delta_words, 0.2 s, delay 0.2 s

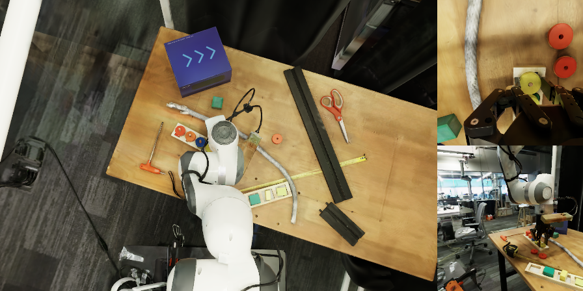R 12 1347 210, 0 100 0, -46 0 -89, 36. Camera 1374, 0 99 17, 100 0 0

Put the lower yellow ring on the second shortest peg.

R left 2 up 22 near 4 tipaway 0 close 15
